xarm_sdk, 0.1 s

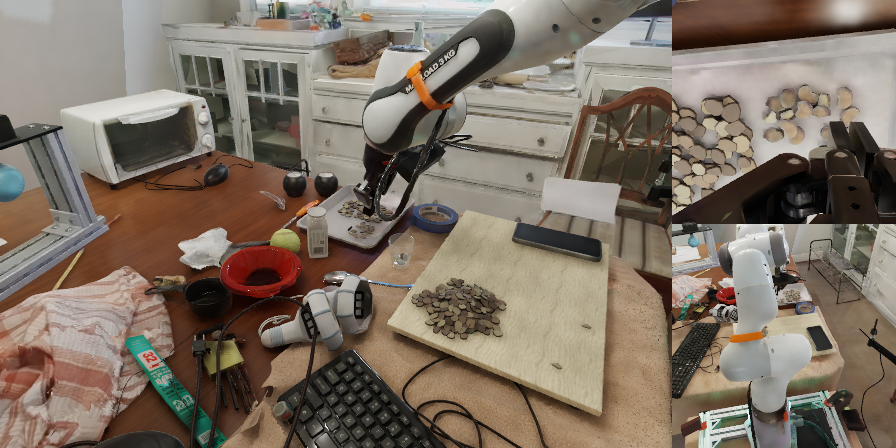R 729 -163 80, 20 -7 -98, 12 99 -4, 7. Camera 382 535 501, 46 -73 -51, -85 -53 0
arm.set_servo_cartesian([728.8, -163.4, 79.8, -177.5, 11.6, 173.6])
arm.set_gripper_position(68)

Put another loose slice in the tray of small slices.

arm.set_servo_cartesian([768.2, -164.3, 60.8, -178.8, 13.9, 172.2])
arm.set_gripper_position(0)
